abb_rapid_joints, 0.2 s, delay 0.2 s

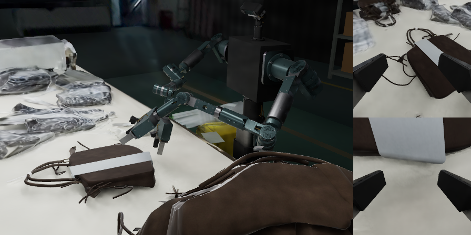R joints -32 103 32 -53 30 90 57, 521 9 99, 24 -1 -97, -7 -100 0, 79. L joints -136 -64 141 -93 -33 54 -22, 721 242 282, 69 -39 -61, -49 -87 0, 80. Camera 1028 1677 894, -32 -88 -34, -94 34 0
T_ROB_R: MoveAbsJ [-32.0,103.4,32.0,-53.4,29.9,90.3,57.2], vmax, fine, tool0;
T_ROB_R: g_MoveTo 79.5;
T_ROB_L: MoveAbsJ [-135.8,-64.1,141.1,-92.6,-32.8,54.4,-22.0], vmax, fine, tool0;
T_ROB_L: g_MoveTo 79.8;

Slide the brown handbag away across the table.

Stop;
